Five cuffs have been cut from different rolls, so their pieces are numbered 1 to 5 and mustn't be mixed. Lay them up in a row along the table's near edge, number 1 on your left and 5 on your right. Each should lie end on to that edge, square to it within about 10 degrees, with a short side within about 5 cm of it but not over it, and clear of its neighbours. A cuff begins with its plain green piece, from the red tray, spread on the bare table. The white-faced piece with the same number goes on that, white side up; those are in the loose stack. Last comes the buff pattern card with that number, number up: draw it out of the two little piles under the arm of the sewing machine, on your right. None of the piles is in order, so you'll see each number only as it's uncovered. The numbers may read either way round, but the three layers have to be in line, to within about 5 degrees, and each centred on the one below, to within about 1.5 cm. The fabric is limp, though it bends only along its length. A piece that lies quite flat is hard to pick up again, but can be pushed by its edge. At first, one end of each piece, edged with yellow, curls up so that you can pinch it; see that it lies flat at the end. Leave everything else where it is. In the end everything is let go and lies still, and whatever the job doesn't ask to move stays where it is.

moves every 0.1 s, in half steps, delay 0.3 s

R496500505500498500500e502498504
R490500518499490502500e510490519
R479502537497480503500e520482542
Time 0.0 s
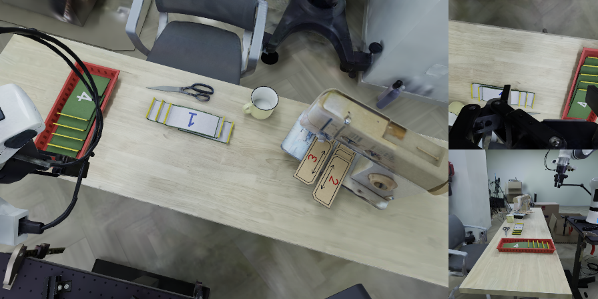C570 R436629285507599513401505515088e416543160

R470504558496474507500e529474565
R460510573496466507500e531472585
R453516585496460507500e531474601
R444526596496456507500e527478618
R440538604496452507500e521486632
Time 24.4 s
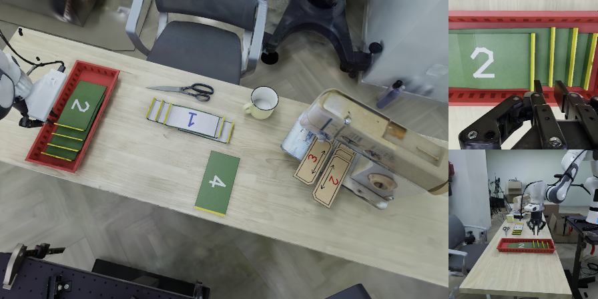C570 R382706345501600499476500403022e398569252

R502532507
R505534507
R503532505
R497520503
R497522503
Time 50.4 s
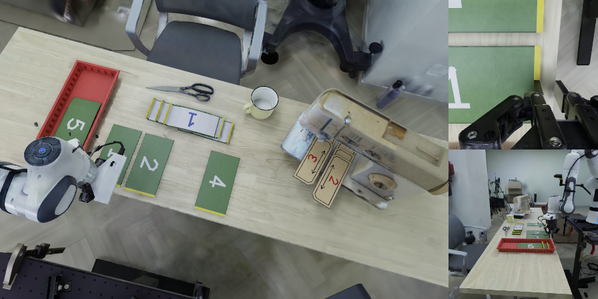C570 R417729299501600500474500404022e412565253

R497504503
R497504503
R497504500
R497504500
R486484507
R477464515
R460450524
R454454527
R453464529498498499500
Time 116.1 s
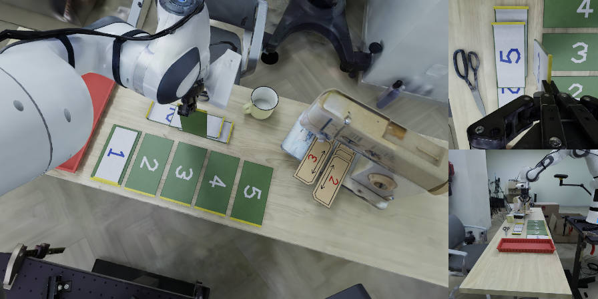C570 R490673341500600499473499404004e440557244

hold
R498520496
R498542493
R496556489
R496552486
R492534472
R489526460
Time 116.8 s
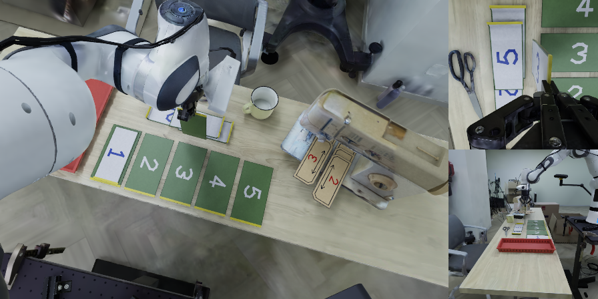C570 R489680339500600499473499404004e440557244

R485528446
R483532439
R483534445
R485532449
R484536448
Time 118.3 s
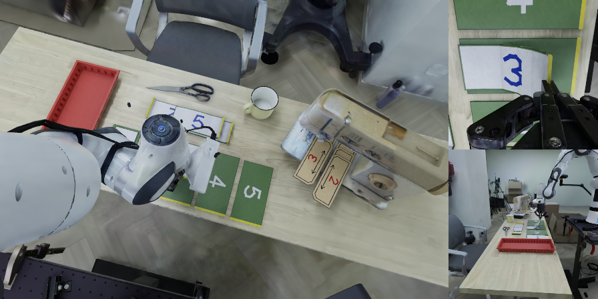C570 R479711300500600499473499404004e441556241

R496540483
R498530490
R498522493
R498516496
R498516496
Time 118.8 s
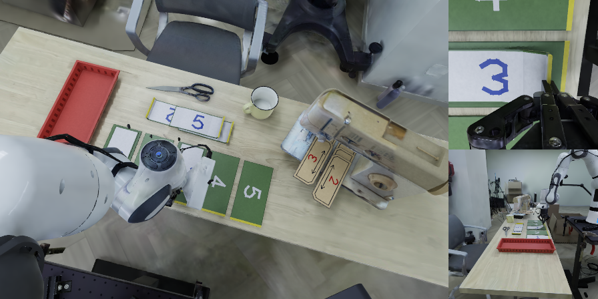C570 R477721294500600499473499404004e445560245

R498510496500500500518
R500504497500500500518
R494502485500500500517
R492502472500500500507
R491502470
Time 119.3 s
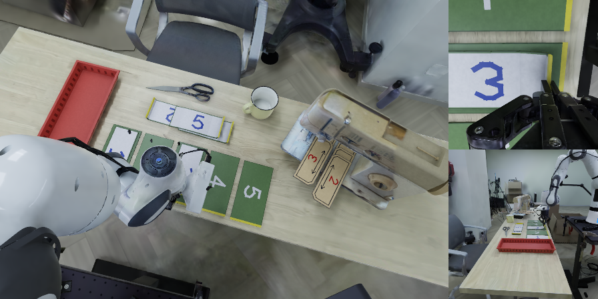C570 R477724292500600499473500404015e446562247

R494506482
R496512492
R498516493
R498514493
R499512494
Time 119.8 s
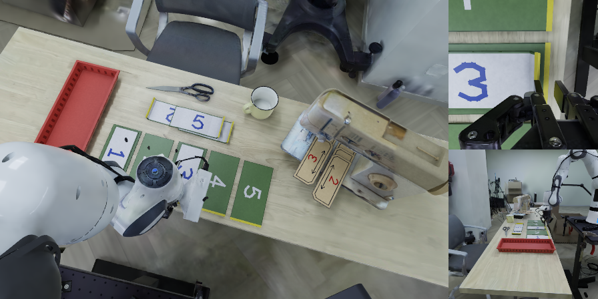C570 R475725287500600499473499404022e447561246

R498514496
R500516497
R500510500
R500504503
hold
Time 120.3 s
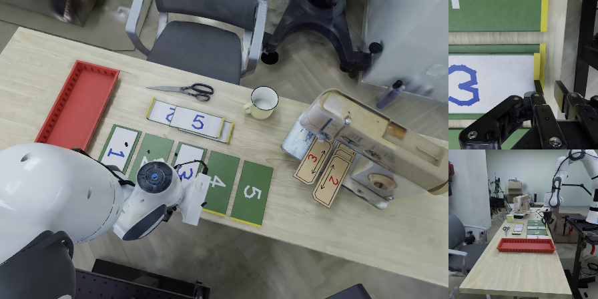C570 R475728285501600499473499404022e449563247

hold
hold
hold
R505482512500506500500
R511460525500514500500
R518446544500528500500
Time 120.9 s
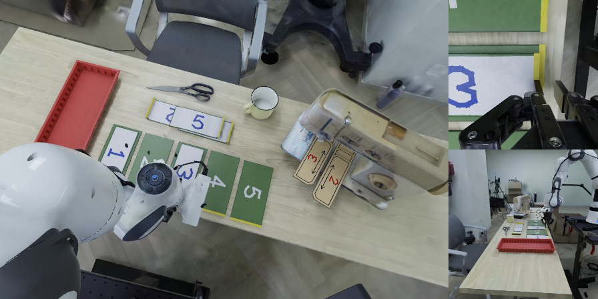C570 R475728285501600500473500404022e449563247

R522448552499536502500
R528458557497538500500
R529458555497538500500
R527452556498538499500
R527452556500538500500
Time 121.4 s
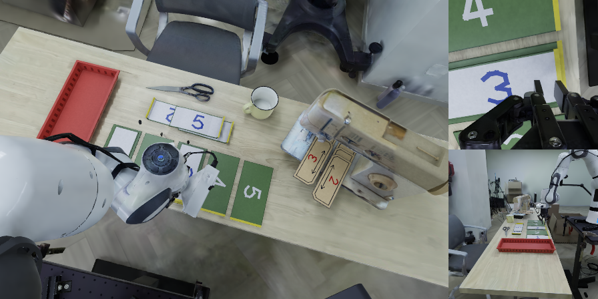C570 R480718296500600500449500414022e443559245

R528454554498538499500
R529456555497538500500
R527460556497536500500
R528464554498536499500
R529472553498536499500
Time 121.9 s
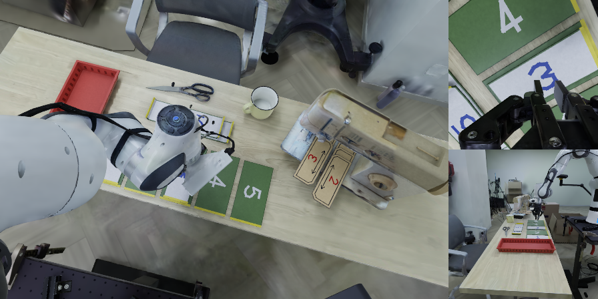C570 R487705312500600500421500438022e439559246

R529476555498536499500
R530484561498536499500
R531488562498536499500
R530494561499534502500
R531496562499534502500
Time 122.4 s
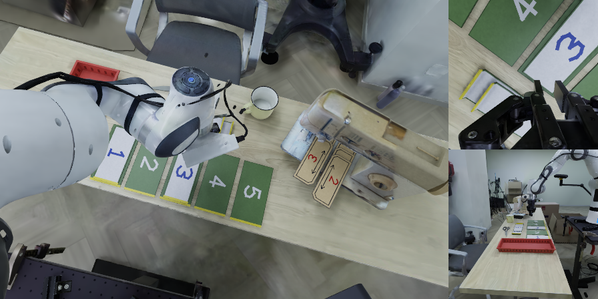C570 R495698327500600500405500468022e438563251

R534498562498534499500
R531498562498534499500
R516498537498520499500
R517498530499516502500
R519496531500520500500
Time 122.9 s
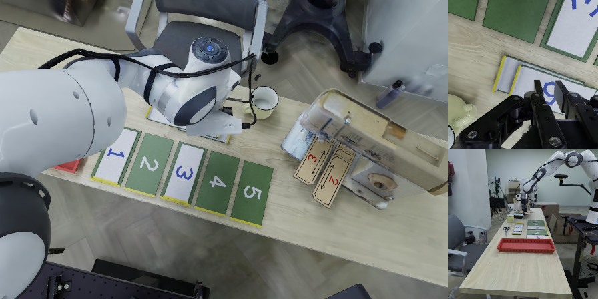C570 R502698341500600500400500497022e439573258

R522498539498520499500
R514500524498514499500
R510496519498510499500
R510494516500510500500
R512496517498510499500
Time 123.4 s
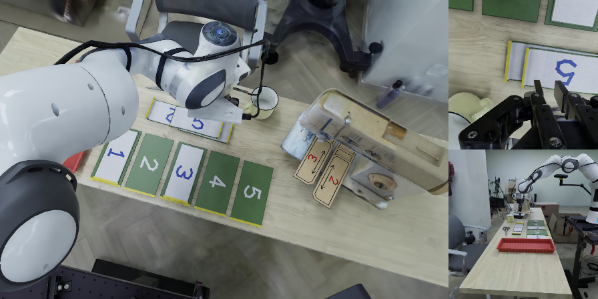C570 R506698351499600499401500515022e442582263

R510500513498508499500
R508498512498508499500
R508496512500508500500
R510496513500508500500
R508498509
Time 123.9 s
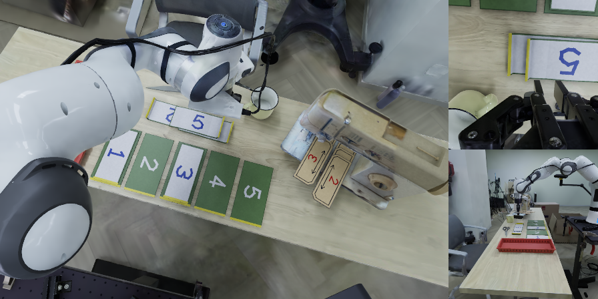C570 R508698355499600499403500523022e443586265

R503498505
hold
R501496498
hold
hold
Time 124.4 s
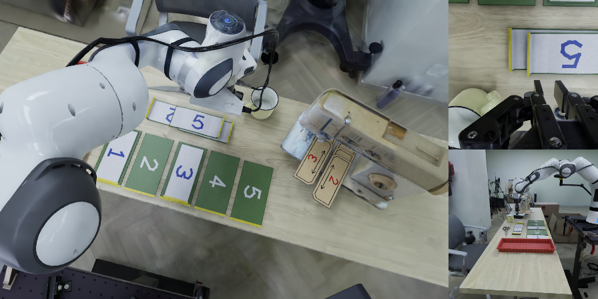C570 R509698357499600500403499526022e445589265

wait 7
R504524495
R508548491
R512570489
R512572489
R509564489
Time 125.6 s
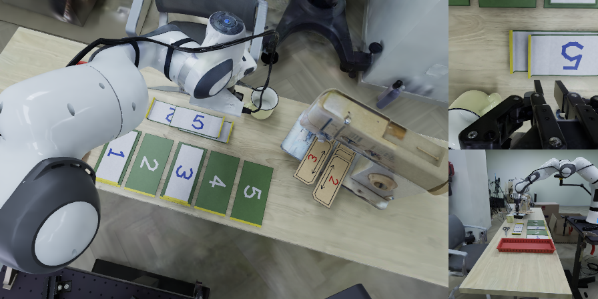C570 R510702355500600498403500526022e445590266

R504536495
R503532500
R503532500
R504536498
R503530503
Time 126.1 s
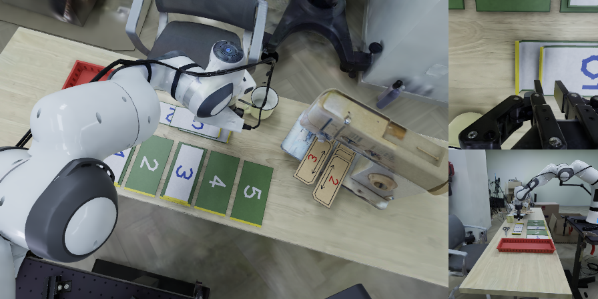C570 R512715352500600499403500526022e447597267

R501520506
R502522504
R503524503
R501518506
R498514506
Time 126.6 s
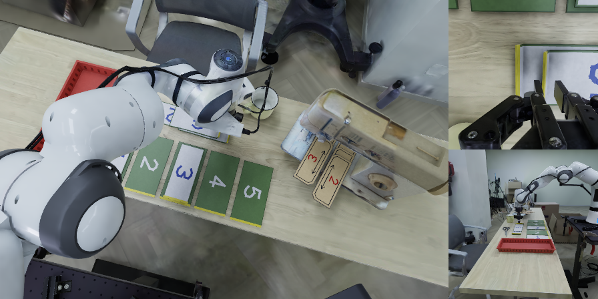C570 R512723351500600498403500526022e448601268

R499516504
R500518503
R502512504
R501504506
R501500506
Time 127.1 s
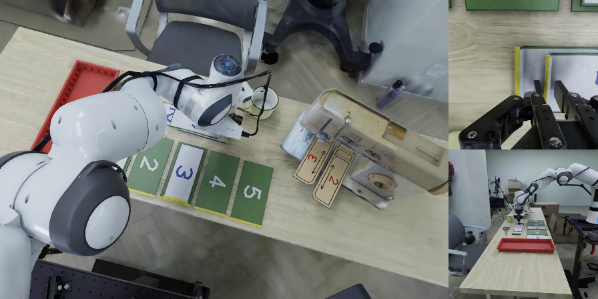C570 R512727351500600499403500526022e449604268

R500502503502500501478
R499504502502500501478
R499504502500500500482
R500502503500500500492
hold
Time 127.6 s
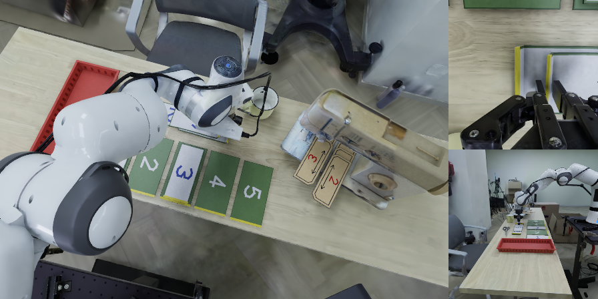C570 R512727351499600499403500526008e449604268

hold
hold
hold
R497476500
R492452501
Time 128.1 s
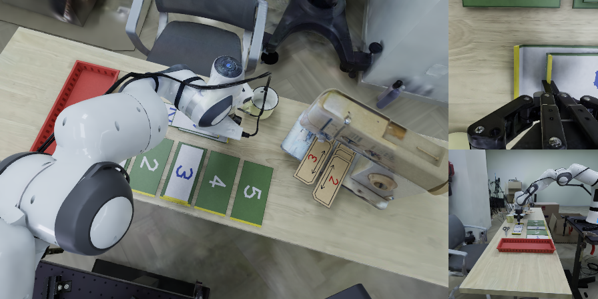C570 R512727352499600499403500526004e449603268

R480414502
R470396501
R454396506
R442404507
R431412511
R429412511
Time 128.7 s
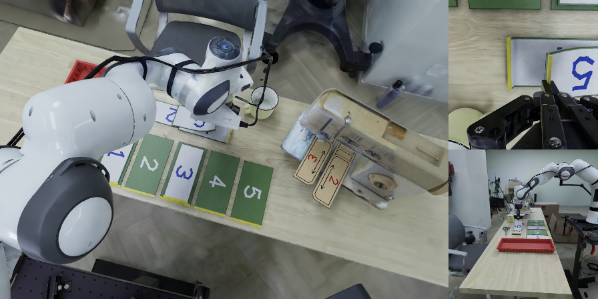C570 R507707354499600500403499526004e444591266

R433410509
R438408509
R462416502
R480426496
R507452485500514500496
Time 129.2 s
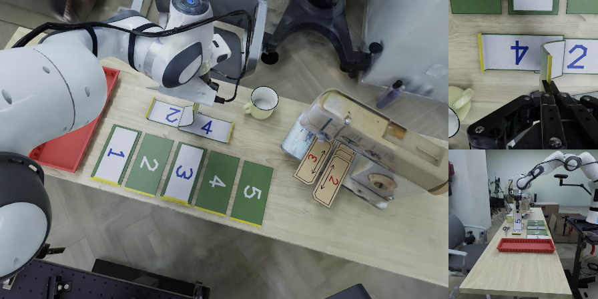C570 R489684359499600500403500526004e435576261

R521470481500526500496
R539488472498534499496
R546494470499538502496
R551496467499538502496
R552498468502536501496
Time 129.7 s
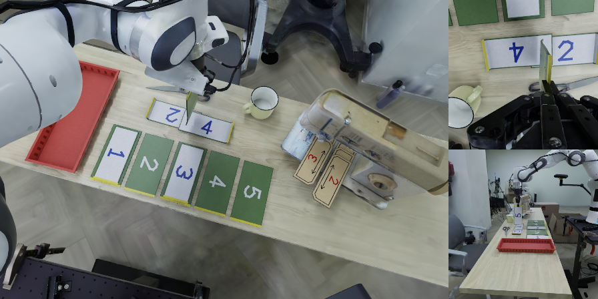C570 R490673356500600500408500539004e433570257

R551498470500536500496
R551500470500538500496
R551498470500538500496
R551498470502538501496
R551498470502538501496
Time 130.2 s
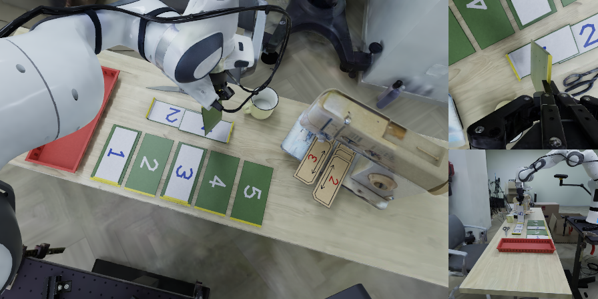C570 R506673347500600499430501572004e437570256

R551498470499538502496
R550498471499538502496
R551496472500538500496
R553496471502538501496
R553498471502538501496
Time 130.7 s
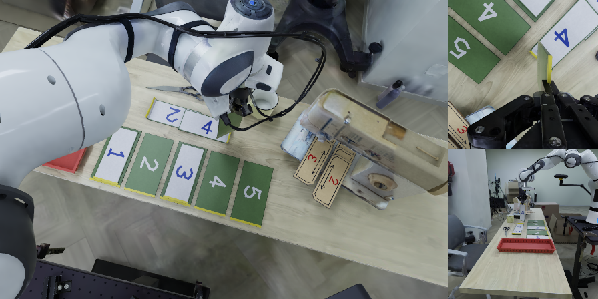C570 R520673339500600499461501592004e441571256

R551498472499536502496
R551498472500536500496
R527496486500520500496
R524496486502518501496
R526498485499524502496
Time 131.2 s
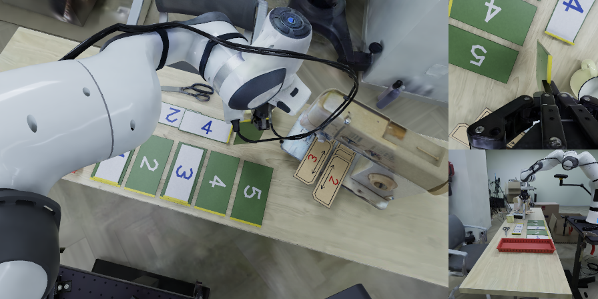C570 R534673331500600500496500600004e446574257

R536498478499524502496
R519498490502512501496
R509496495502508501496
R511496493500512500496
R517496488500512500496
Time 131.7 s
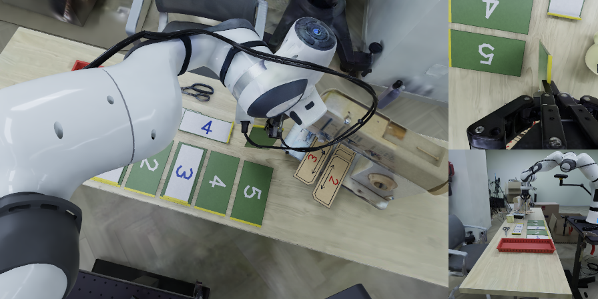C570 R542673327499600500513500599004e450576257

R514498493502510501496
R509498495502508501496
R511498493500508500496
R511496493499510502496
R508496494499508502496
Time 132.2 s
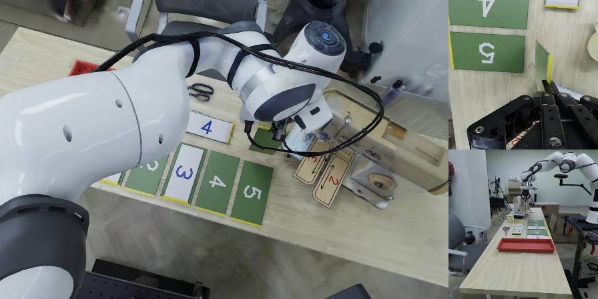C570 R545673326500600500522500598004e451577257

R504496498
hold
hold
hold
hold
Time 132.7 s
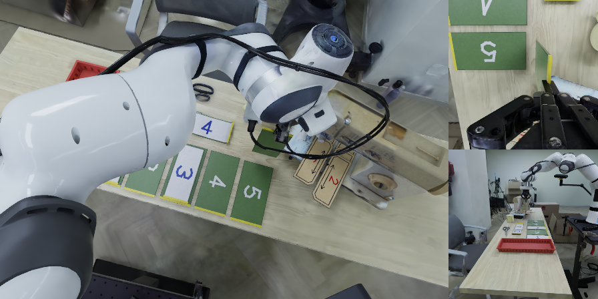C570 R547673325500600500527501596004e453578257

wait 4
R499520494
R498542490
R499556486
R496552486
R492536472
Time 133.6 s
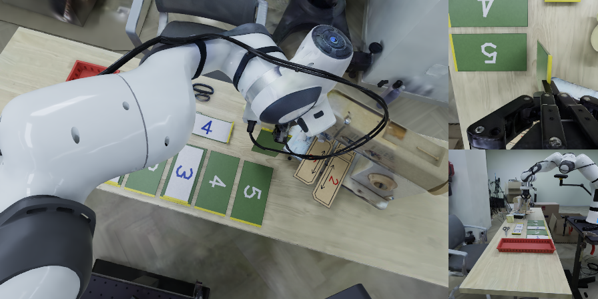C570 R546676323499600499527501596004e452578257

R489528460
R485528446
R482532441
R483534442
R485534446
